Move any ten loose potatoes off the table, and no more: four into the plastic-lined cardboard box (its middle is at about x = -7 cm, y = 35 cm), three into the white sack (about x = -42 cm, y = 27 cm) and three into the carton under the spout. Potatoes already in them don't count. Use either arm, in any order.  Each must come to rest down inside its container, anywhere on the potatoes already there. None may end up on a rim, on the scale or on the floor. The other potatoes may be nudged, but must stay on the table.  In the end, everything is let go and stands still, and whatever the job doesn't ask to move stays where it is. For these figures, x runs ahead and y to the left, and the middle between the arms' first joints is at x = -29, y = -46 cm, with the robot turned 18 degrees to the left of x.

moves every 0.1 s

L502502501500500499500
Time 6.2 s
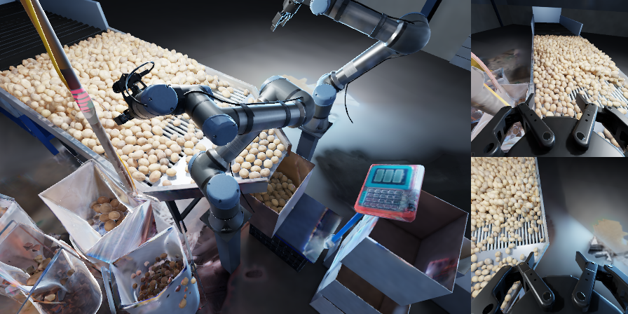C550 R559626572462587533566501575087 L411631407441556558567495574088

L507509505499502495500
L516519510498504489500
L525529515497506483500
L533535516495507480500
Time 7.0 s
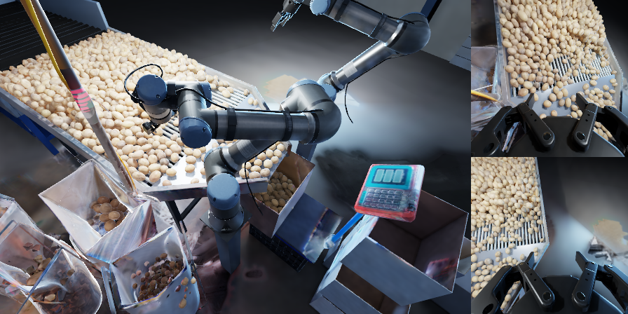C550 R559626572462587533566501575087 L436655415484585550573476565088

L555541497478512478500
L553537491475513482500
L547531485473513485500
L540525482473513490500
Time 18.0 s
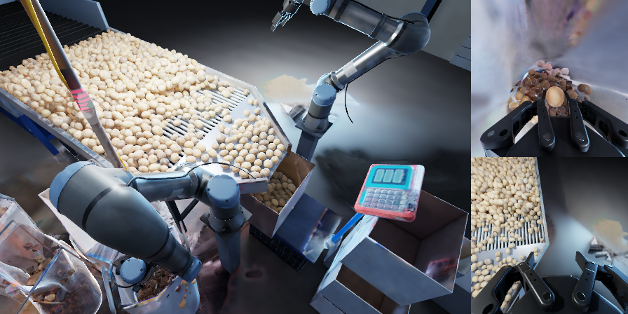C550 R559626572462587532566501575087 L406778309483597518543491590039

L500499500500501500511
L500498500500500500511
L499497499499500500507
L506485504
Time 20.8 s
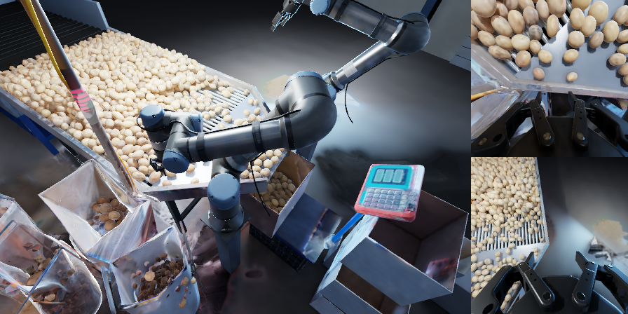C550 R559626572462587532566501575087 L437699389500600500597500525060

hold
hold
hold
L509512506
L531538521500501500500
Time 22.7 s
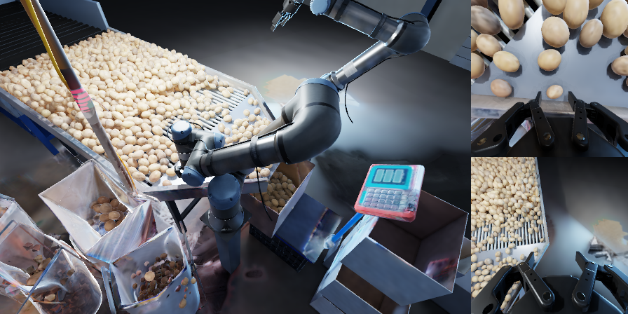C550 R559626572462587532566501575087 L454724397500600501597500524060

L501516500
L501516500
L501512500
L501508500
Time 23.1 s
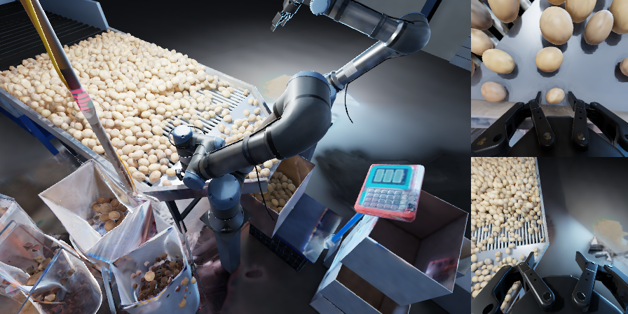C550 R559626572462587532566501575087 L454729397500600500597500524060

L501504500
L501502500
L501500500499501500460
L501500500499501500460
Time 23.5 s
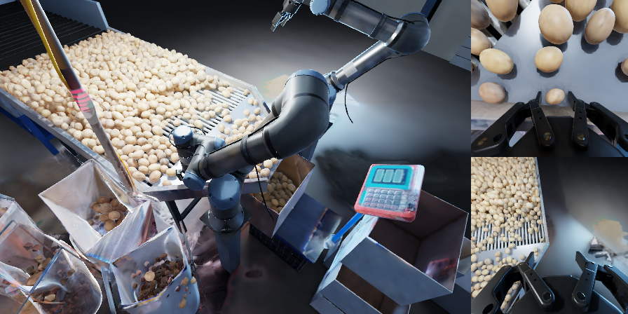C550 R559626572462587532566501575087 L454729397500600500597500524052

L501499500500500500460
L500498500501500500460
L500498500500500500460
L500498500500500499460
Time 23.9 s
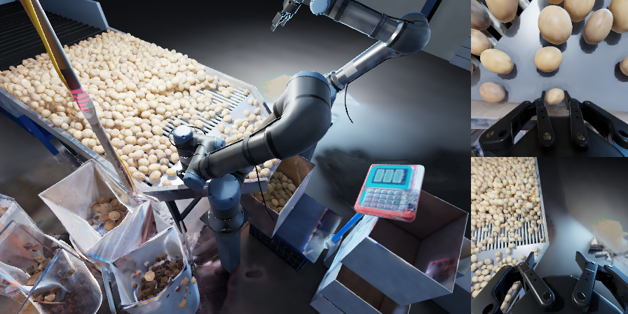C550 R559626572462587532566501575087 L454729397500600500597500524042

L500485500500500500460
L500472500
L498456506499498501490
L496450511498496500490
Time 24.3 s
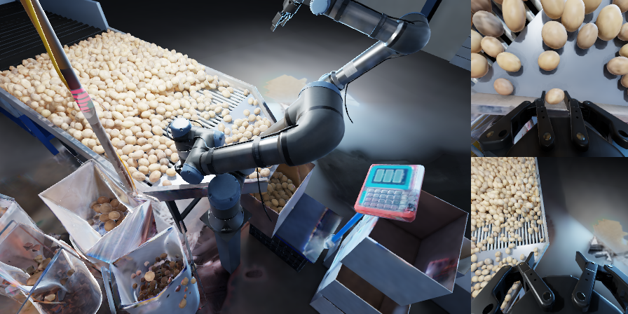C550 R559626572462587532566501575087 L454718398500600500597500525042

L489450497498490501490
L483455478497487502490
L479461461497484503490
L479463459497485503490
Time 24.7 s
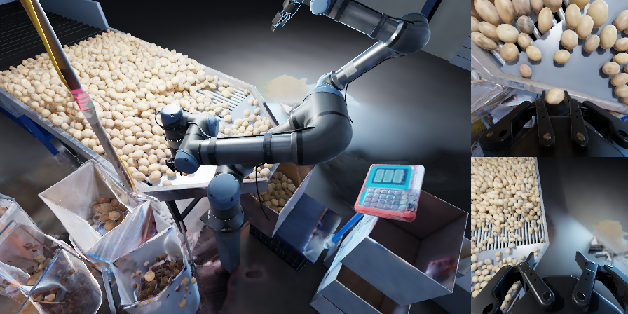C550 R559626572462587532566501575087 L448702391498600496591503541042

L480465456498486503490
L480465455497486503490
L480466454497487503490
L480466455497486503490
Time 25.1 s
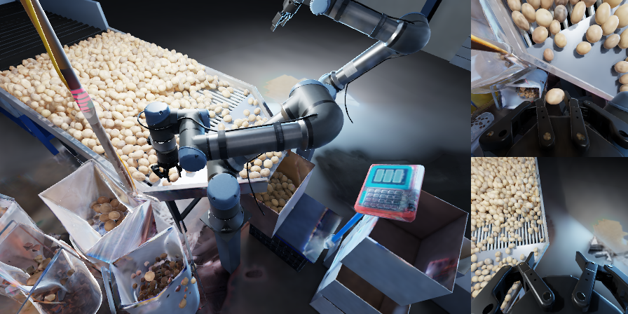C550 R559626572462587532566501575087 L440689374495600493582508557042

L481466455498487503490
L481466455498486503490
L483470459498488502490
L485473464498489502490
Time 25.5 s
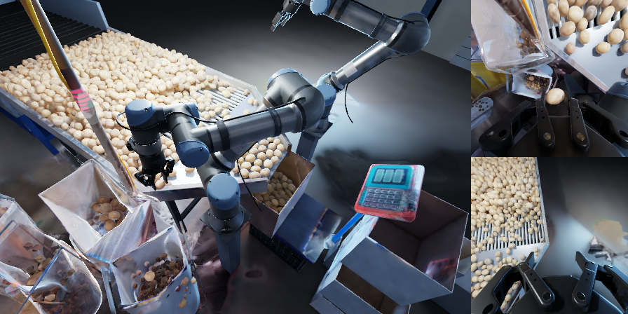C550 R559626572462587532566501575087 L433677359493599489571512569042

L492485479499494501490
L496493491
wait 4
L498501499
L492505494501499500490
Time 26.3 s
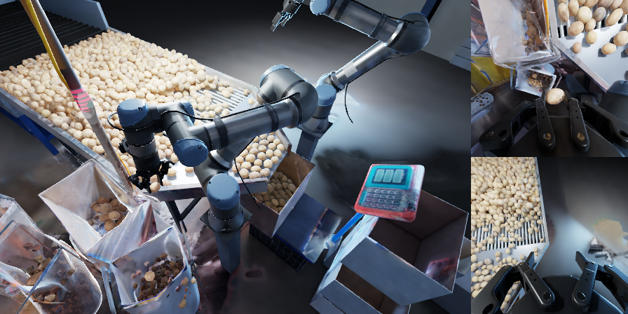C550 R559626572462587532566501575087 L431675355493599489568513572042

L484512488
L476520481503498499490
L470528475503497498490
L465536468504495498490
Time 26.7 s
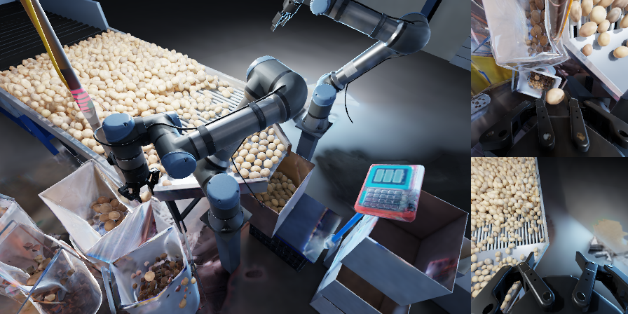C550 R559626572462587532566501575087 L421682347494599491566510574042

L464545464504495498490
L465553460505494498490
L469560458506494498490
L474567456506494499490
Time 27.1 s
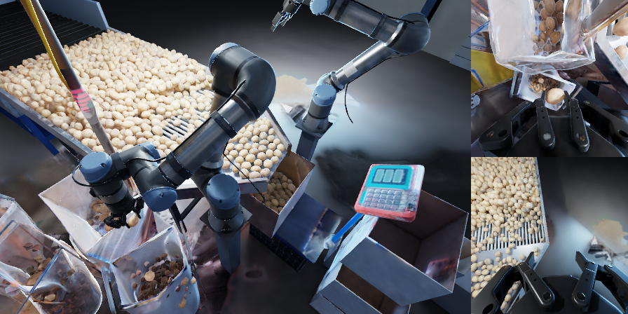C550 R559626572462587532566501575087 L408701333497600497560504580042

L481573457506494499490
L489577460507493499490
L496580464507492499490
L503580469507493500490
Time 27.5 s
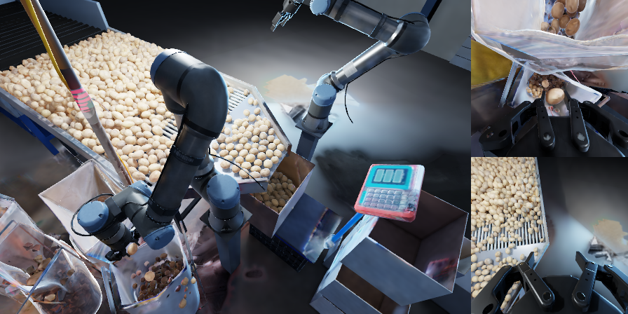C550 R559626572462587532566501575087 L404730318497600505553497585042

L509578475506493500490
L515574482506493501490
L518569489506493501490
L520563495506494501490
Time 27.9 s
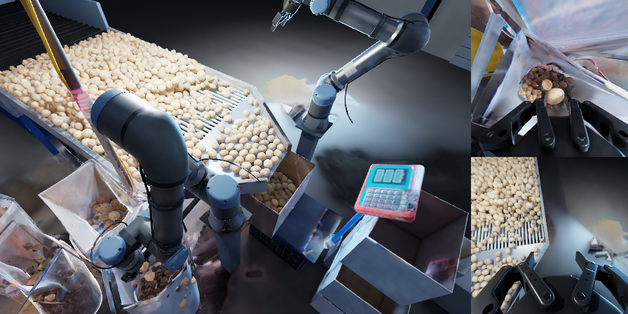C550 R559626572462587532566501575087 L408756311495599512545491589041

L520556499505494501490
L520548503505495501490
L518539505504495501490
L515530506503497501490
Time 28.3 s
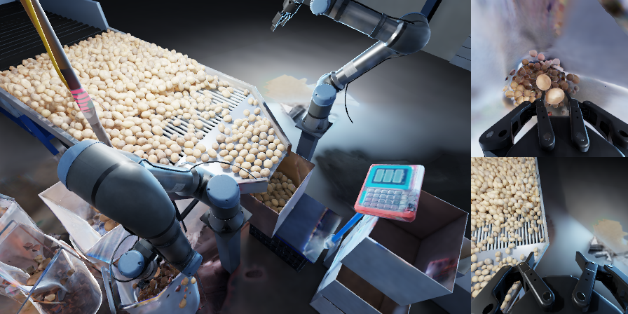C550 R559626572462587532566501575087 L415773311493598517540487591041

L511522506502497500490
L507513505
L504506503
L502501501
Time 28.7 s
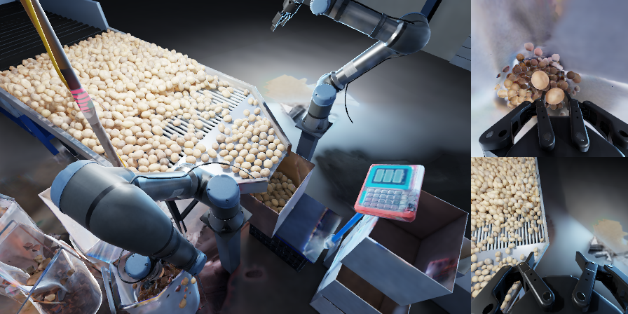C550 R559626572462587532566501575087 L417778312493598518538486591041

hold
hold
hold
L501499501500500500514
L500499500500500500511
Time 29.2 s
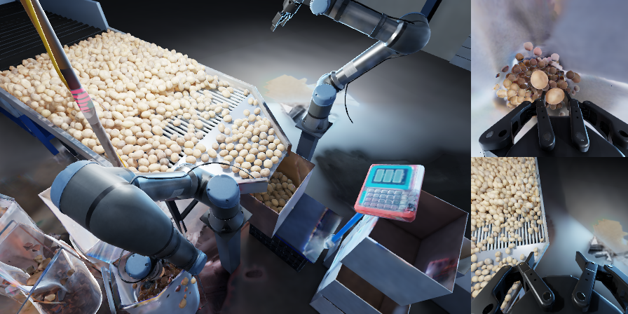C550 R559626572462587532566501575087 L417778313493598518538486591043

L500498500500500500511
L500497500500500500507
L503483503
L506470507
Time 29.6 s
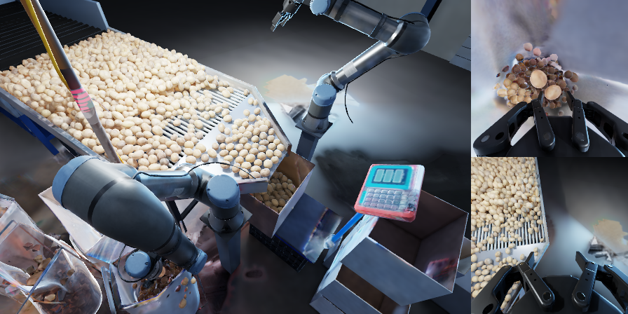C550 R559626572462587532566501575087 L418774313493598519538485591052

L510452511
L511445513
L511440520499503501500
L510443525498506501500
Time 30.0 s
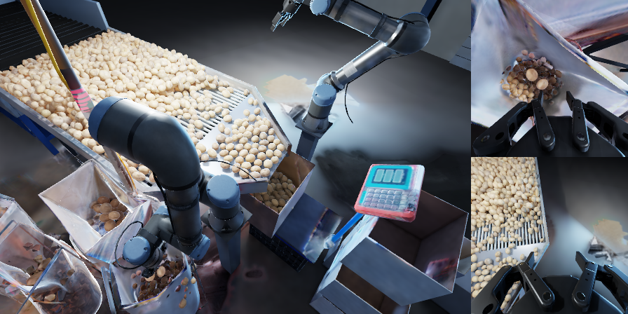C550 R559626572462587532566501575087 L422754319493598518540486591052

L508447534497510501500
L507451539496513501500
L505456546496516501508
L504459548495518501508
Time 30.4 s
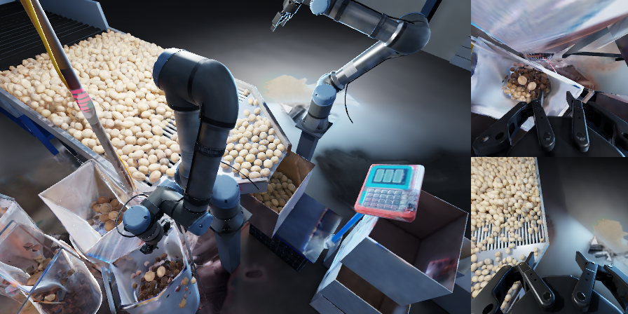C550 R559626572462587532566501575087 L425737334495599515555490583056

L503463551495519501508
L503464552494520501500
L503465553495521501500
L502463552495521501500
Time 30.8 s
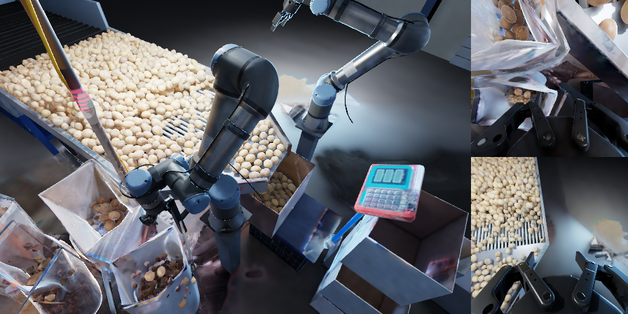C550 R559626572462587532566501575087 L427723353497599509574496567061

L502463552495520500500
L502463553495520500500
L502464553495520499500
L502464553495521499500
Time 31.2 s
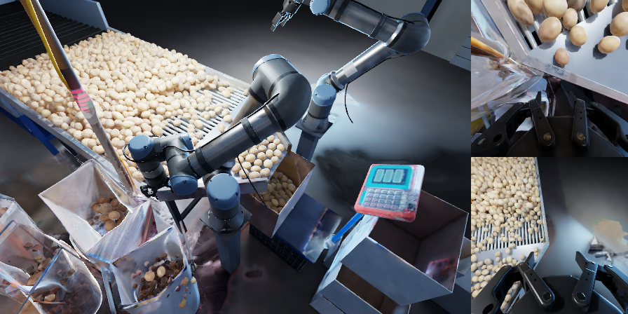C550 R559626572462587532566501575087 L428710373499600504589499545061

L501467547496519499500
L502471543497517499500
L501483525498509499500
L500493511499504500500
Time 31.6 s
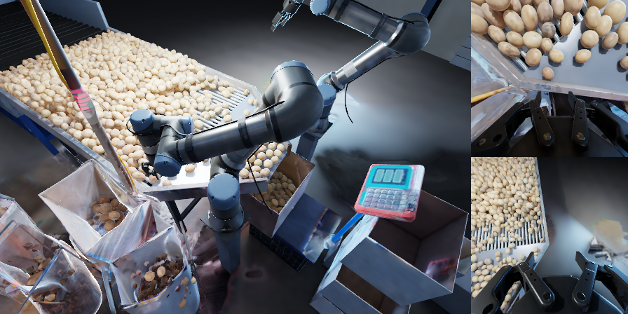C550 R559626572462587532566501575087 L429701386500600500596500529061

hold
hold
hold
hold
L495509504
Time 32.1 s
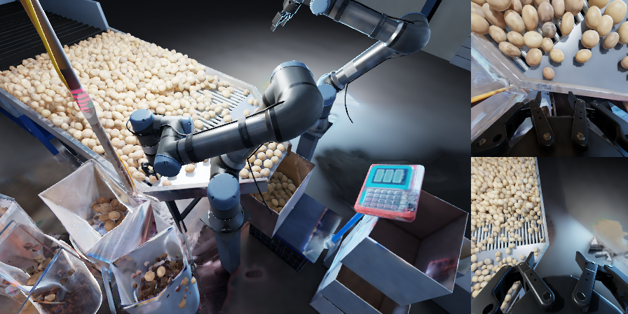C550 R559626572462587532566501575087 L428701386500600500596500529061

L485528514500503500500
L480547523500505499500
L484545522500505499500
L494525512
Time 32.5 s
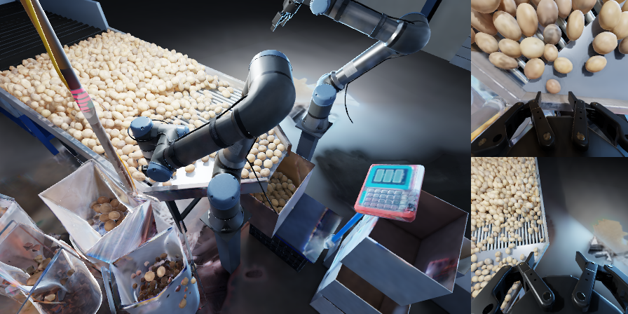C550 R559626572462587532566501575087 L423715393500600500597500524061

L499506504
hold
hold
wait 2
L499505500
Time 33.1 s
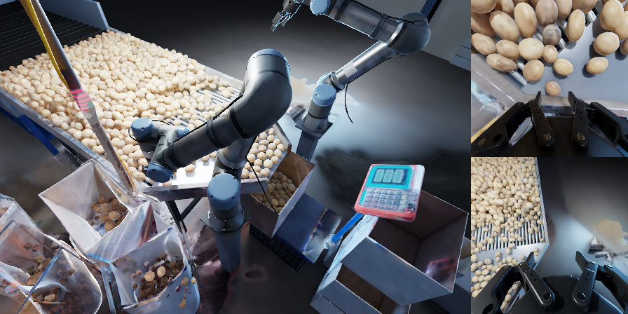C550 R559626572462587532566501575087 L423716393500600500597500524061

L499511500
L500516500
L501516500
L501516500
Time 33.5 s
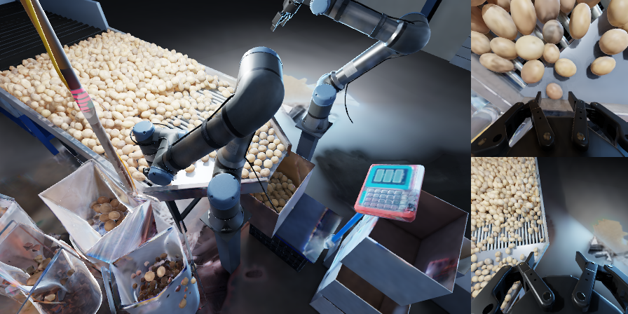C550 R559626572462587532566501575087 L422720393500600500597500524061

L501516500
L501516500
L501515500
L501512500
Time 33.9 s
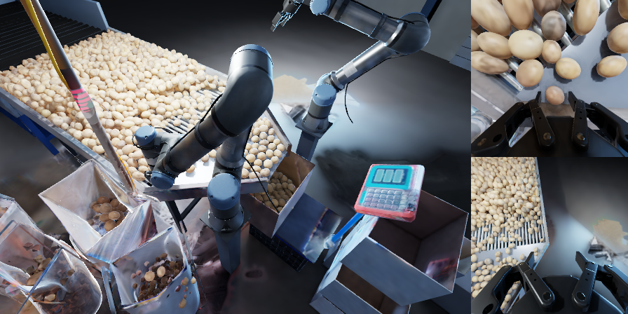C550 R559626572462587532566501575087 L422726393500600500597500524061

L501508499
L501504499
L501502500
L500501500500500500460
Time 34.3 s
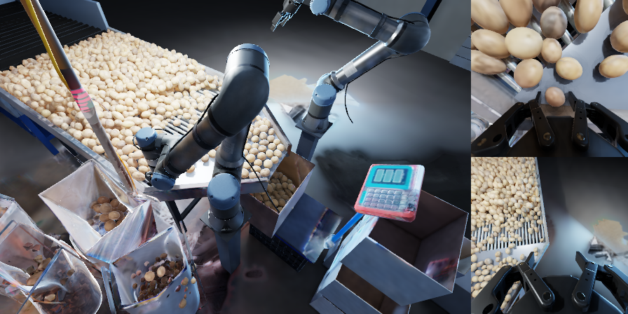C550 R559626572462587532566501575087 L422727393500600500597500524060

L500500500500500500460
L500499500500500500460
L501498500500500500460
L500498500500500500460
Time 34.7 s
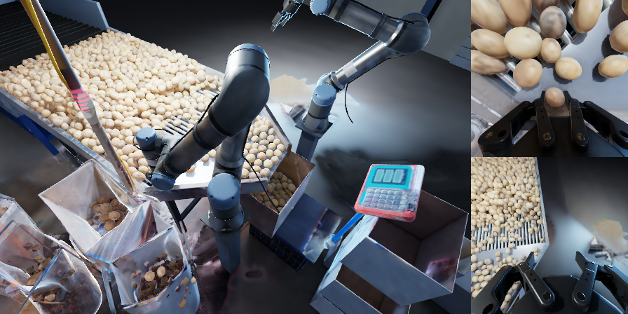C550 R559626572462587532566501575087 L423727393500600500597500524043

L499497500500500500460
L499483500500500500460
L499468500
L498451506499502501490
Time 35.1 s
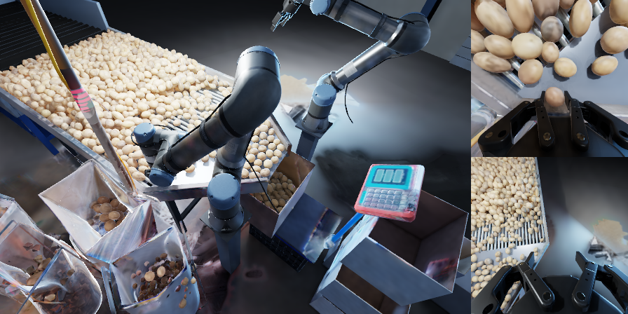C550 R559626572462587532566501575087 L423720393501600500597499524043

L499445513499504501490
L499446494498507502490
L500451471497509502490
L500458451496510502490
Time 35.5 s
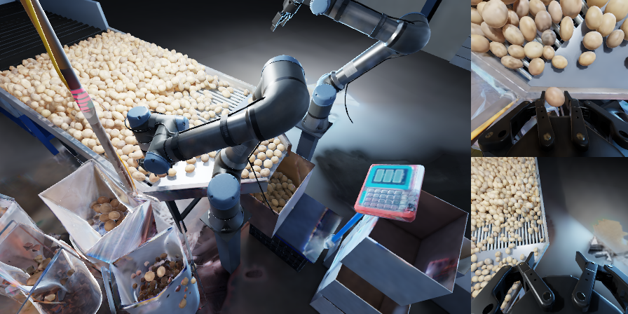C550 R559626572462587532566501575087 L423701389499600497599501515043

L500459450496510502490
L500462447497509502490
L499462447497508501490
L500463447497508501490
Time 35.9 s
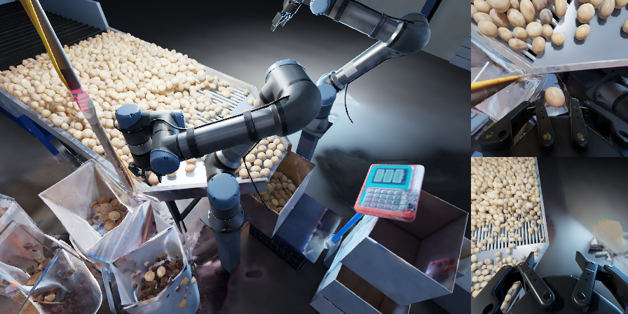C550 R559626572462587532566501575087 L423687370497600493600503503043

L500463447496508501490
L500466451497508501490
L500469456497507501490
L500482475499504501490
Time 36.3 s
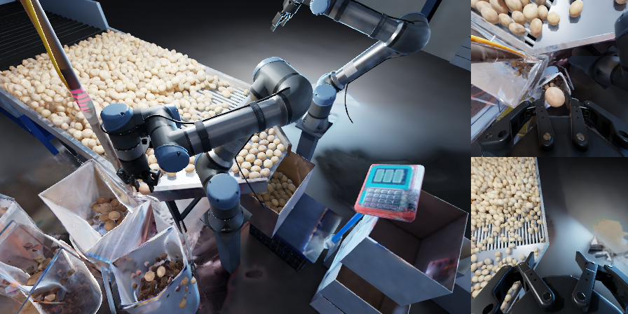C550 R559626572462587532566501575087 L423676353495599490600504493043

L500492490
hold
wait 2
L498502498
L492508492500496499490
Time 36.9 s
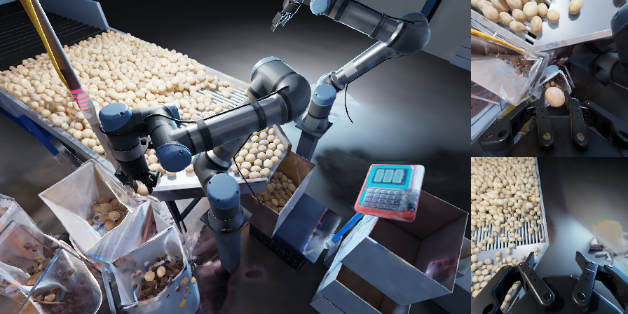C550 R559626572462587532566501575087 L422675351494599490600505493043

L483520484502492499490
L476533475503486498490
L473545468505482498490
L473555462505479497490
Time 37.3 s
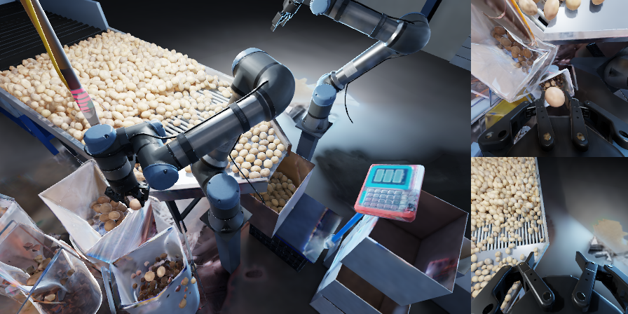C550 R559626572462587532566501575087 L413687342498600493599503512043

L476566457506476497490
L481575455507473497490
L489583456507471497490
L498587459508470497490
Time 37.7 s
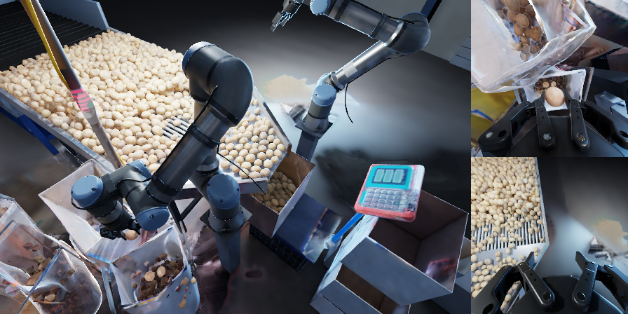C550 R559626572462587532566501575087 L406715325502600502590497544043

L508590464507469497490
L516589471508468497490
L523586480508469496490
L527580488508470496490
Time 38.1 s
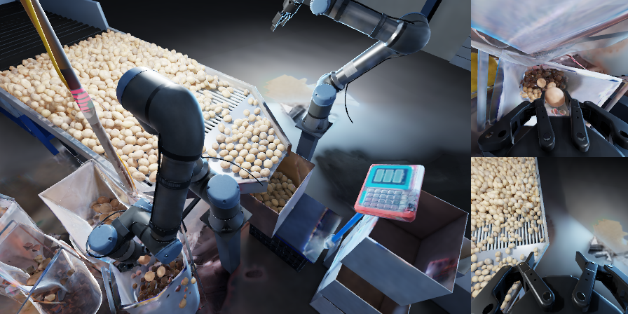C550 R559626572462587532566501575087 L412747315504599513565488575043

L530572496507472496490
L530563503507473497490
L529553508506476497490
L525544511506479497490
